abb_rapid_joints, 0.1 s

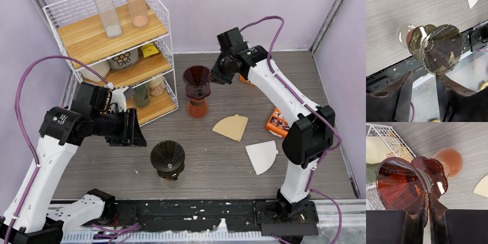R joints 27 105 104 -49 3 52, 417 -70 227, 58 24 -78, -29 -83 -48, 6. L joints -22 59 76 -75 22 -19, 153 160 274, 31 -54 -78, -26 -84 48, 30. Camera -179 6 958, 50 3 -87, -1 -100 -4
T_ROB_R: MoveAbsJ [26.7,105.5,103.8,-49.0,2.8,52.5], vmax, fine, tool0;
T_ROB_R: g_MoveTo 6.2;
T_ROB_L: MoveAbsJ [-22.0,59.1,76.3,-74.6,22.3,-18.7], vmax, fine, tool0;
T_ROB_L: g_MoveTo 30.0;

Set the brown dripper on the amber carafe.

T_ROB_R: MoveAbsJ [26.6,105.3,100.1,-44.7,2.9,52.5], vmax, fine, tool0;
T_ROB_R: g_MoveTo 0.0;
T_ROB_L: g_MoveTo 30.4;
